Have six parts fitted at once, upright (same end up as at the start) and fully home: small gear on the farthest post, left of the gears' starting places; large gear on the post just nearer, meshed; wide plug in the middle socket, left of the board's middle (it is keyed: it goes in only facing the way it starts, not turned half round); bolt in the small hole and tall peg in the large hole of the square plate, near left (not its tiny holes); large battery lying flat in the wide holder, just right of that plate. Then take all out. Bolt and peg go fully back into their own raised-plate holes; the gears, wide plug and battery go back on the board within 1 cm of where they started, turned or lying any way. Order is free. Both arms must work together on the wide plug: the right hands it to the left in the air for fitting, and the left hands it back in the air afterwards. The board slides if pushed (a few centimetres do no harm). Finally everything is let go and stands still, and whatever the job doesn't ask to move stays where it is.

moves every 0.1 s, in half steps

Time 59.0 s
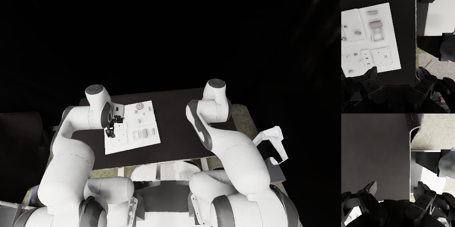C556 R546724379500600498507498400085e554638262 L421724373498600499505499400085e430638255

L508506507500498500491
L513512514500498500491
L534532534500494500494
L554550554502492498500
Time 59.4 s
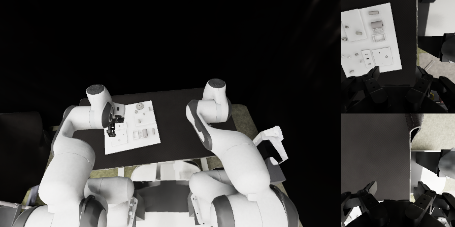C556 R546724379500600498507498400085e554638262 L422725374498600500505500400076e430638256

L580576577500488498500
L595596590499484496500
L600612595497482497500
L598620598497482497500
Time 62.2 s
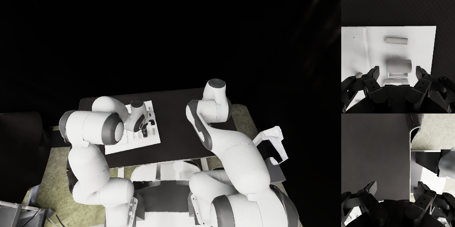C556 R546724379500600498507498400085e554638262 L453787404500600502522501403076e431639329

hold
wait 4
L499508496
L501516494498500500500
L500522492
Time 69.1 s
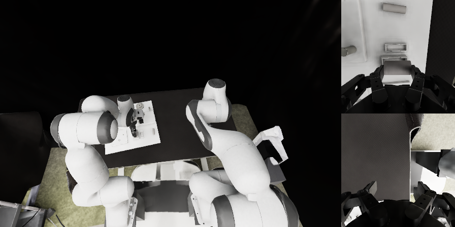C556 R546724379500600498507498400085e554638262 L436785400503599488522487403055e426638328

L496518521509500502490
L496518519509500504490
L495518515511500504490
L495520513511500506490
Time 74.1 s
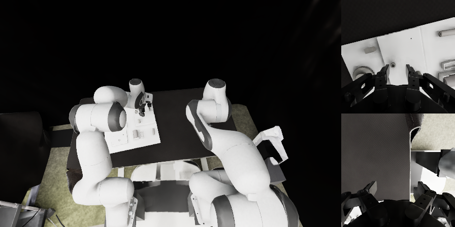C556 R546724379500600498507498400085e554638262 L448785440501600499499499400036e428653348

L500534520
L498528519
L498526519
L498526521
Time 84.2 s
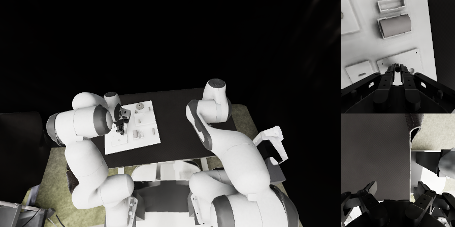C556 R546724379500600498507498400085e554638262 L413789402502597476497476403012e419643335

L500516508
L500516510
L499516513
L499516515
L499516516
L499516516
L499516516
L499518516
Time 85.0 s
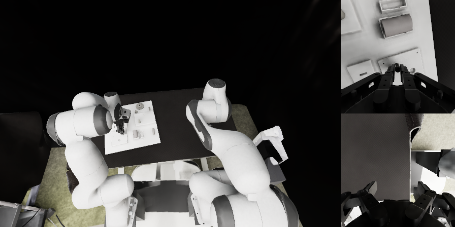C556 R546724379500600498507498400085e554638262 L413789403502597476497476403012e419643335

L499518516
L501518514
L501520512504498499490
L500520510506498501490
L500520508510498500490
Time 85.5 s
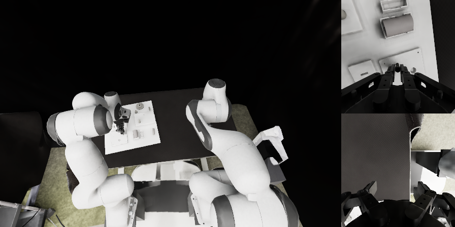C556 R546724379500600498507498400085e554638262 L413789403502597476496477403012e419643335

L501520506516498501490
L500520500523498501490
L500516498527498502490
L499516496529498502490
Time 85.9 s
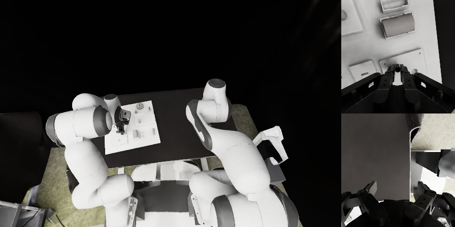C556 R546724379500600498507498400085e554638262 L413790403502599484497484401012e419642333

L501516494529498504490
L501514494529498504490
L501518494523498503490
L500522492517496503490
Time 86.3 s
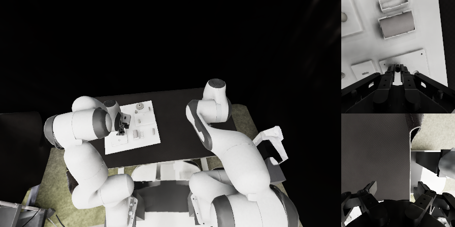C556 R546724379500600498507498400085e554638262 L413791402500600496495496400012e420640331

L501516494510496500490
L501516496506496501490
L501516496
L501516496
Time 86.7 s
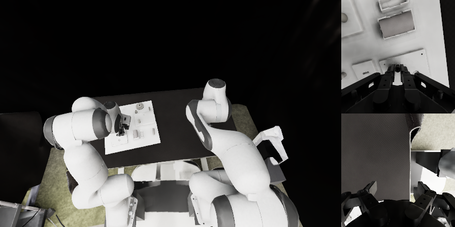C556 R546724379500600498507498400085e554638262 L413791402500600499495499400012e420640330

L501516496
L501516496
L501516496
L501516496
L502508498500498500514
L500498498500500500514
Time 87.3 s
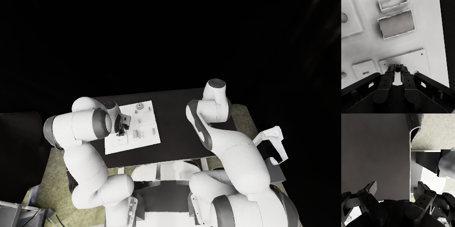C556 R546724379500600498507498400085e554638262 L413791402500600499495499400016e420640330

L500498498500500500514
L500498498500500500506
L500492498
L500484498
L500472498
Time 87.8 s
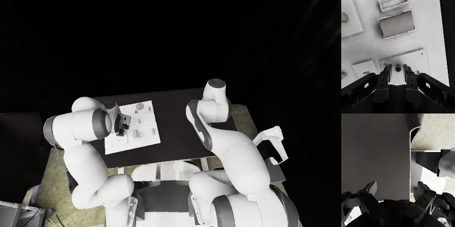C556 R546724379500600498507498400085e554638262 L413790402500600499495499400026e420640329

L502460498
L509444502
L518430508
L551430536500496498500
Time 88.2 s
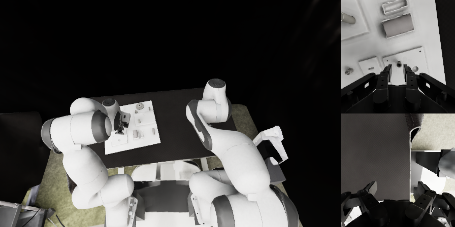C556 R546724379500600498507498400085e554638262 L414784403499600499494499400026e421638325

L581434565499492496500
L609456589499488496516
L626478602499486496516
L621500599499486496514
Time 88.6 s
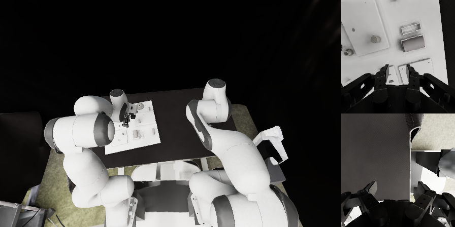C556 R546724379500600498507498400085e554638262 L427775414499600501496501400040e425637325

L608520594497486497505
L577538574495486497500
L553550558495488497500
L529552539496490499500
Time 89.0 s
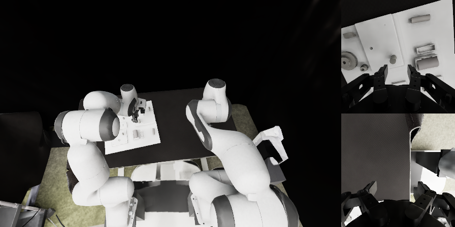C556 R546724379500600498507498400085e554638262 L439777424500600501499501400042e427641332

L514550526496492499500
L508544517498492498500
L507538515500494500500
L505536513502494500500
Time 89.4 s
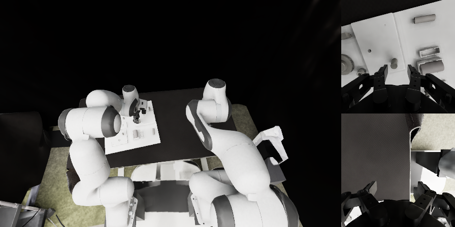C556 R546724379500600498507498400085e554638262 L439782425500600499500499400042e427644337

L505536515502494500500
L507536515502494500500
L507534515502494500500
L507528515502494500500
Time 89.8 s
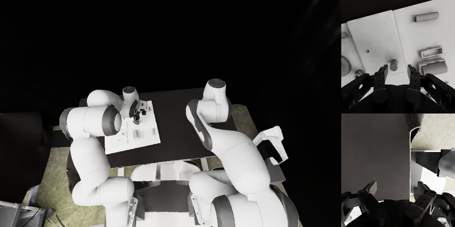C556 R546724379500600498507498400085e554638262 L439785424500600499500499400042e426645339

L507522515502494500500
L507516515504494499500
L507514515504494499500
L507512515504494499500
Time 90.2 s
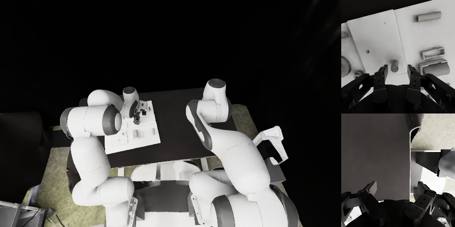C556 R546724379500600498507498400085e554638262 L439786425500600499501499400042e426646340

L506512511
L506510507
L503506505
hold
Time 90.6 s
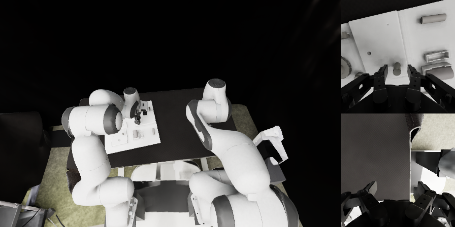C556 R546724379500600498507498400085e554638262 L440788426501600500502500400042e427647341

hold
L498496498
L500496498
L499498496
L499498496
L499498496
L499498496
L499498496
L499498496
L499498496
L499498496
L499498496
L499498496
L499498496
L499498496
L500496498
L500496498
hold
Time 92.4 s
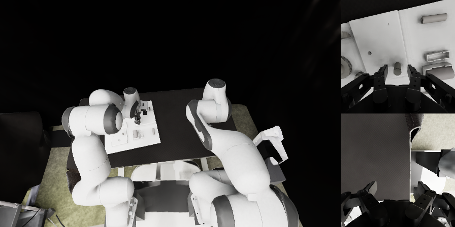C556 R546724379500600498507498400085e554638262 L440788426501600500502500400042e427647341

hold
hold
hold
hold
hold
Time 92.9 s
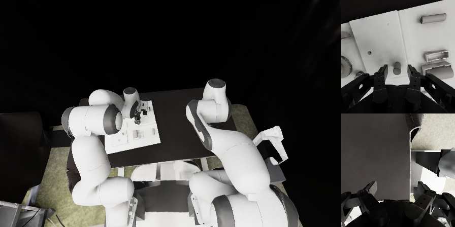C556 R546724379500600498507498400085e554638262 L440788426501600500502500400042e427647341

L500500500498500500460
L500500500498500500460
L500500500498500500461
L500502500498500500470
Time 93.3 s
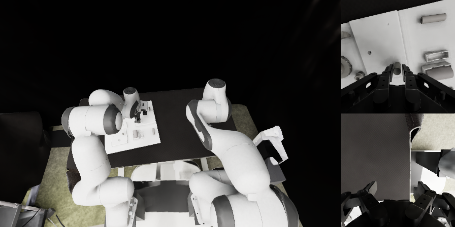C556 R546724379500600498507498400085e554638262 L440788426501600500502500400018e427647341

L500502500498500500479
L500502500498500500484
L500494500498500500484
L500488500498500500484
L500476500
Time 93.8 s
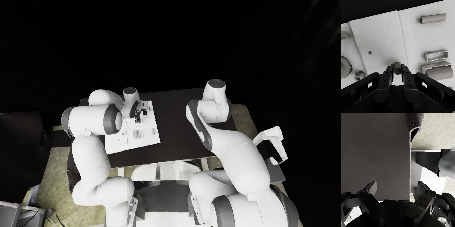C556 R546724379500600498507498400085e554638262 L440787426500600500502500400016e427647341

L500464500
L500454500
L500450500
L491446488
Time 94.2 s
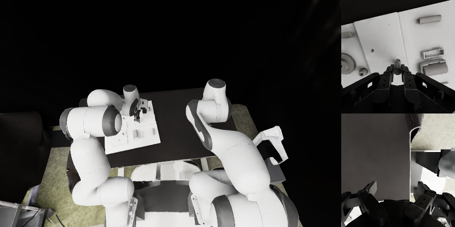C556 R546724379500600498507498400085e554638262 L440782426499600500502500400016e427644337

L481442476497500497490
L453452442491500494490
L428460413486500493490
L404474385482500492490
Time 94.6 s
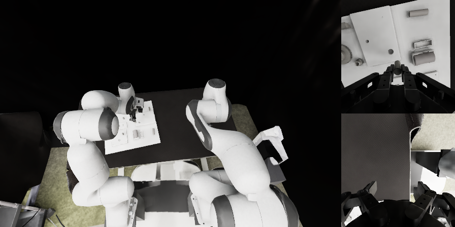C556 R546724379500600498507498400085e554638262 L432776420499600494502495400016e425640331

L393484369480500492490
L392490367482500492490
L399492372482500492490
L420506392486500491490
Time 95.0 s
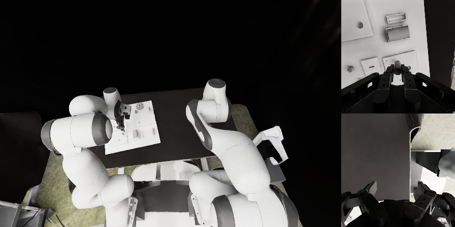C556 R546724379500600498507498400085e554638262 L414775401501599483503483401016e422636323

L436518409488500490490
L465534440492500491490
L484544464494500493490
L499542486499500494490
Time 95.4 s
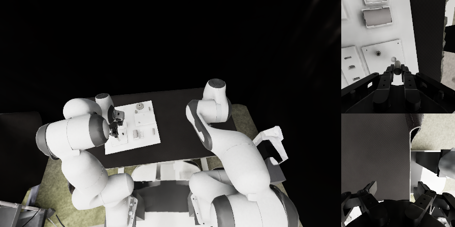C556 R546724379500600498507498400085e554638262 L407779391503597477503477403016e420636321

L504540501
L504536509503500495490
L502532512505500497490
L503526514505500497490
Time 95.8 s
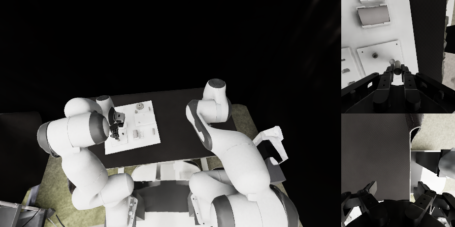C556 R546724379500600498507498400085e554638262 L408782390503597476503476403016e420637323

L501518514505500497490
L501514514505500497490
L501512514505500497490
L501512514505500497490
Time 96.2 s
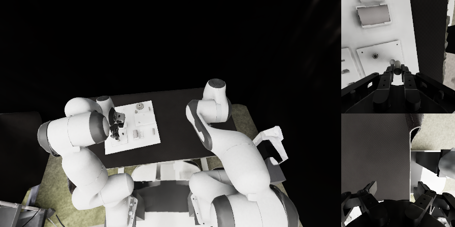C556 R546724379500600498507498400085e554638262 L408783390504597476503476403016e420637324

L501512514505500497490
L502510510
L501508506
L501504504
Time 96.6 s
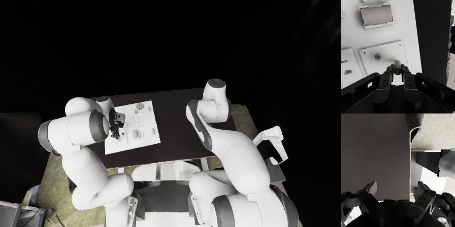C556 R546724379500600498507498400085e554638262 L408784391504597478502478402016e419637325

hold
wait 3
L500502502
L498506502
L499510504
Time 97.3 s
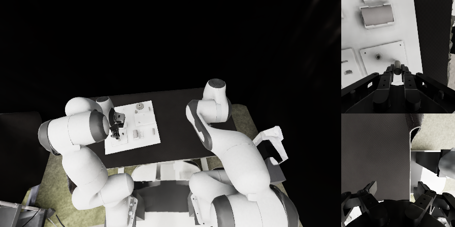C556 R546724379500600498507498400085e554638262 L408785391505598479502478402015e419638325

L499514504
L499516504
L499518504
L497514507
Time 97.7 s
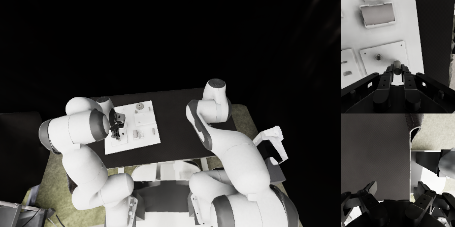C556 R546724379500600498507498400085e554638262 L408786392505598479502479402015e419638326

L497510507
L499510506
L499510506
L499508506
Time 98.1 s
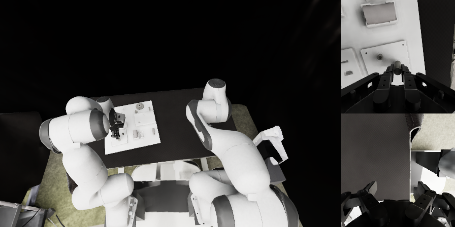C556 R546724379500600498507498400085e554638262 L407787392505598479502479402015e418639327

L499506506
L498504509
L498504511
L498506511
L499506513502502502490
L498506511
L498508511
L500508508509502502490
L499510504515500503490
L500510502522500506490
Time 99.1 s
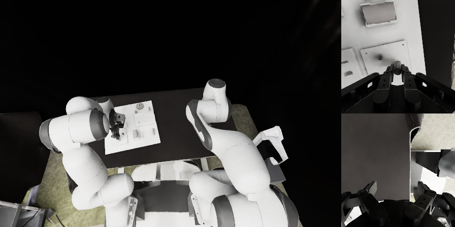C556 R546724379500600498507498400085e554638262 L407787392505598480502480402015e418638327

L502510498528500506490
L501510496530500508490
L501510494532500507490
L501514494526500507490
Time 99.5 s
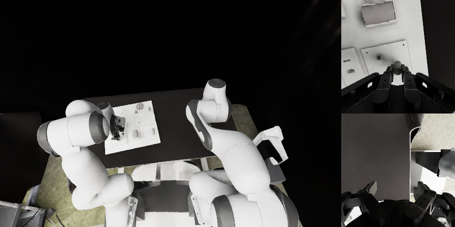C556 R546724379500600498507498400085e554638262 L408788391502600493503493400015e420637323

L501516496521500504490
L502516498513500503490
L502514498509500502490
L500514500
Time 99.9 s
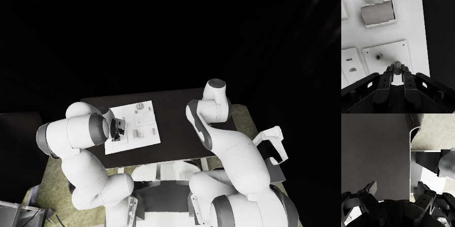C556 R546724379500600498507498400085e554638262 L408788391501600499503499400015e420636321

L500514500
L500514500
L500514500
L500514500
L500514500
L500506500500500500514
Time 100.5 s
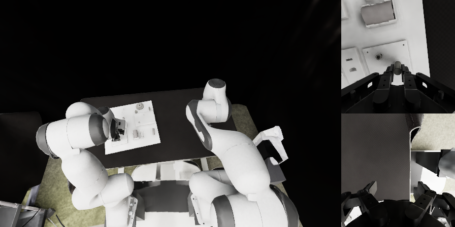C556 R546724379500600498507498400085e554638262 L408788391501600500503500400015e420636321

L500498498500500500514
L500498498500500500514
L500498498500500500506
L500486498
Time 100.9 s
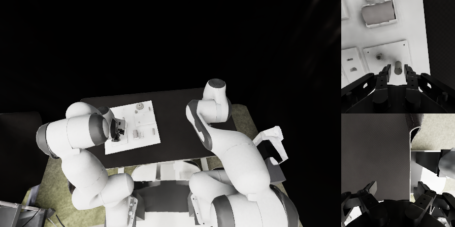C556 R546724379500600498507498400085e554638262 L408788391501600500503500400029e420636321

L501476496
L501460496
L500444492
L510438510498510500500
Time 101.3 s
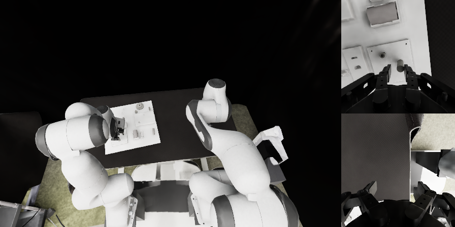C556 R546724379500600498507498400085e554638262 L407785393501600502502502400029e421635320

L521438530496522501500
L540450571496542501500
L556462611498558500500
L569478641496574501519
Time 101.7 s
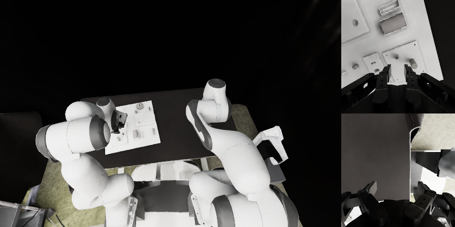C556 R546724379500600498507498400085e554638262 L412777404501600504482504402030e422635319

L573496660494582501519
L571510671493588504516
L568518678493588504507
L567520680495590503500
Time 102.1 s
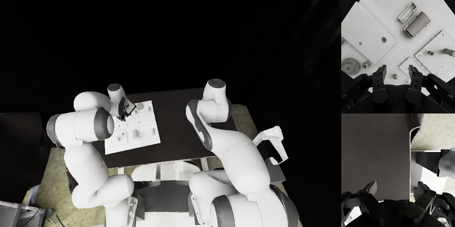C556 R546724379500600498507498400085e554638262 L423775428501600504442504419048e422641332

L566518684495590505500
L562518679495586505500
L559516674495584505500
L548534647495574505500
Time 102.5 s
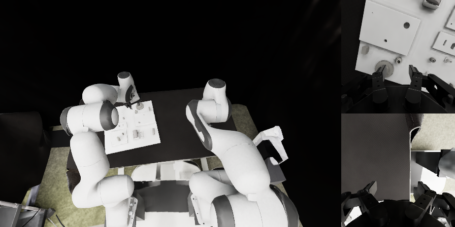C556 R546724379500600498507498400085e554638262 L432776450502600504415504447048e421652347

L539550625495566505500
L522564583495548505500
L511568553495534505500
L502552528495520503500
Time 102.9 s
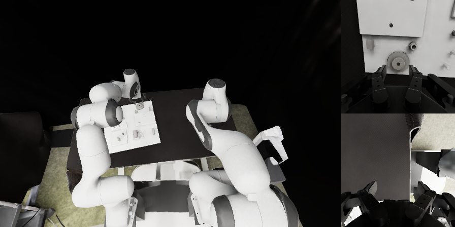C556 R546724379500600498507498400085e554638262 L437785465502600504404503474048e421666358

L499534515497512503500
L498510509497506505500
L497496507499504504500
L499490504
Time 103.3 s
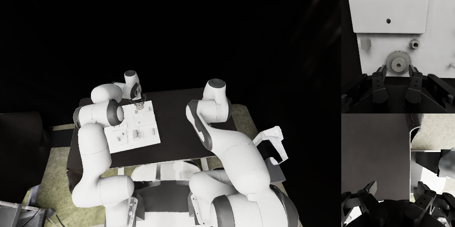C556 R546724379500600498507498400085e554638262 L437789466503600503403503476048e420670361

L498490502
L500492500
L500492498
L500494498
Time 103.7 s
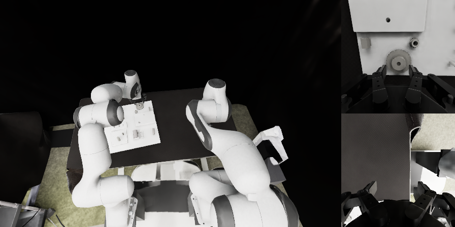C556 R546724379500600498507498400085e554638262 L437789467502600503402502478048e420670361

L499496496
L499496496
L497498497
hold
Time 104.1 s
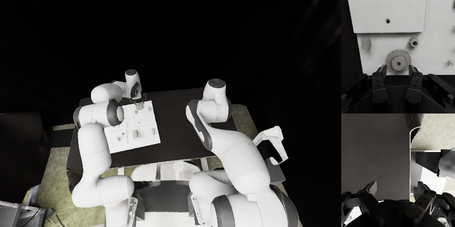C556 R546724379500600498507498400085e554638262 L437788466501600502402501479048e420670361

hold
hold
hold
hold
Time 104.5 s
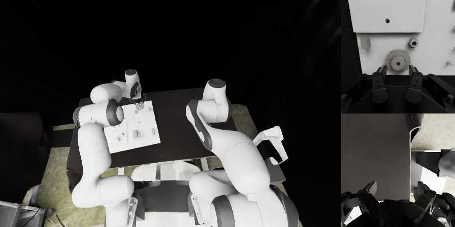C556 R546724379500600498507498400085e554638262 L437788466501600502403501478048e420670361

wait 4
L501510494498500500500
L500518492
L500524490496500501500
L501530487
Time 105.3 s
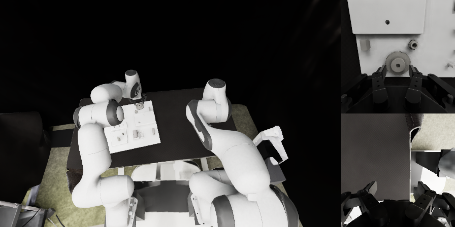C556 R546724379500600498507498400085e554638262 L437789465501600501403501477048e420670361

L500524492
L501516494
L500508498
L500504500
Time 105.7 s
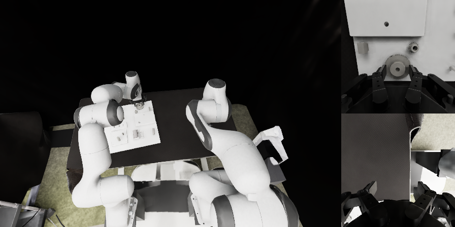C556 R546724379500600498507498400085e554638262 L437792464501600500403501477048e420671362

hold
hold
hold
hold
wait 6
